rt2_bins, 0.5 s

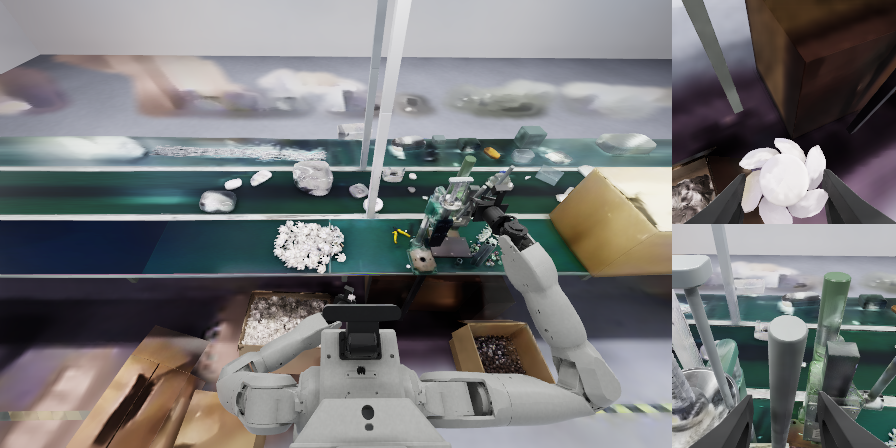R 588 -465 454, 97 6 -22, 6 -100 0, 39. L 483 -25 -142, 69 -38 -61, -47 -88 2, 46. Camera -87 66 1126, 64 -2 -77, -2 -100 1

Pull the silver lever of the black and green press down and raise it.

0 103 126 140 128 128 128 142 131 167 98 132 137 139 143
